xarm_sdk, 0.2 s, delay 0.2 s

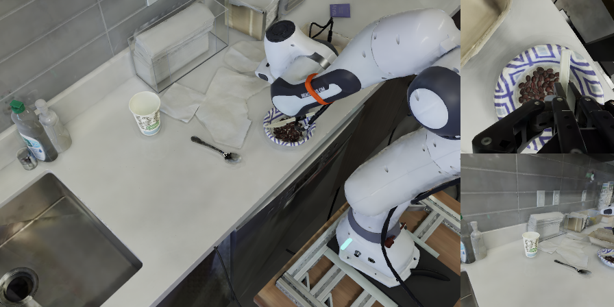R 325 -96 87, -13 -22 -97, -82 57 -2, 10. Camera -125 633 1177, 38 -39 -84, -71 -70 0
arm.set_servo_cartesian([325.5, -96.4, 86.6, -178.8, -14.4, -125.3])
arm.set_gripper_position(100)

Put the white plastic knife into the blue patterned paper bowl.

arm.set_servo_cartesian([315.1, -117.6, 90.9, -178.9, -14.9, -126.3])
arm.set_gripper_position(0)
